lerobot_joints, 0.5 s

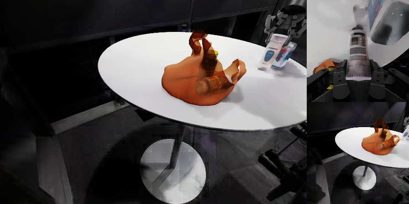R joints -221 -64 87 -75 -71 22, 505 -155 112, -23 63 -74, -94 -35 0, 41. Camera 264 528 261, 66 -42 -62, -52 -85 3
{"j1.pos": -220.9, "j2.pos": -63.8, "j3.pos": 86.8, "j4.pos": -75.0, "j5.pos": -71.2, "j6.pos": 22.2, "grip.pos": 48}

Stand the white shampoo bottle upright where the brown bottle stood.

{"j1.pos": -220.9, "j2.pos": -63.2, "j3.pos": 87.3, "j4.pos": -75.8, "j5.pos": -71.1, "j6.pos": 23.4, "grip.pos": 1}
